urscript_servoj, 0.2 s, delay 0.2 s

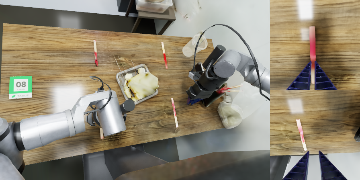R joints -49 -71 64 -97 -87 82 -53, 221 -327 89, -33 1 -94, -2 -100 0, 25. L joints -39 42 -70 -116 41 84 10, 195 120 15, 1 1 -100, -1 -100 -1, 10. Camera 171 182 734, 20 -32 -93, -13 -95 30
servoj([-0.8487, -1.2317, 1.1110, -1.6930, -1.5246, 1.4388, -0.9262]) # right
rq_move(192) # right
servoj([-0.6753, 0.7369, -1.2274, -2.0205, 0.7190, 1.4710, 0.1782]) # left
rq_move(230) # left

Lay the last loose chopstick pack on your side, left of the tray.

rq_move(190) # right
servoj([-0.6743, 0.7343, -1.2285, -2.0200, 0.7161, 1.4710, 0.1782]) # left
rq_move(191) # left
